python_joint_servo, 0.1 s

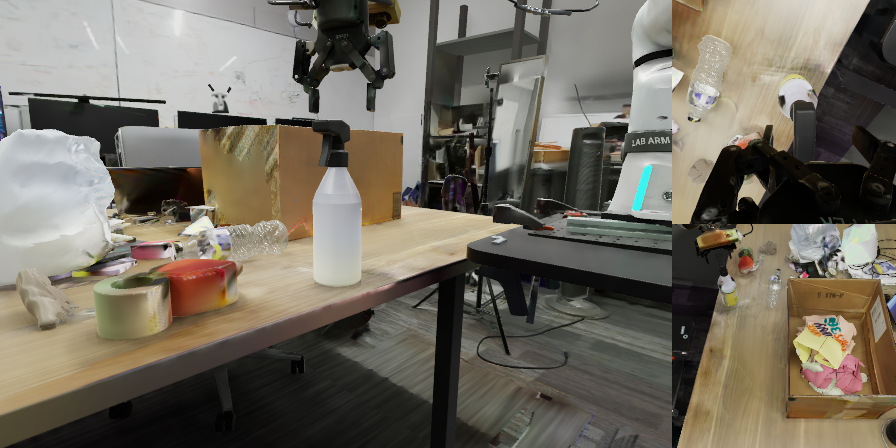R joints 26 14 33 -121 -11 133 -50, 300 486 257, 0 1 -100, -91 -42 0, 82. Camera -143 883 199, 74 -65 -18, -66 -75 0
arm.servo_j([0.447, 0.239, 0.583, -2.119, -0.185, 2.325, -0.868])
arm.gripper.move(0.082)

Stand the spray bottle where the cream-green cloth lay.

arm.servo_j([0.470, 0.324, 0.554, -2.120, -0.268, 2.387, -0.840])
arm.gripper.move(0.078)
